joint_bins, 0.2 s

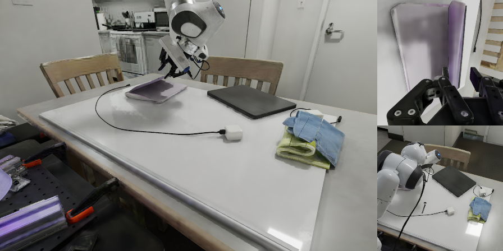R joints -19 50 26 -89 36 127 -33, 682 178 109, -4 73 -68, -9 67 73, 39. Camera 43 -451 312, 70 55 -46, 61 -79 -1

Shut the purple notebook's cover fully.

126 142 127 141 126 122 125 114
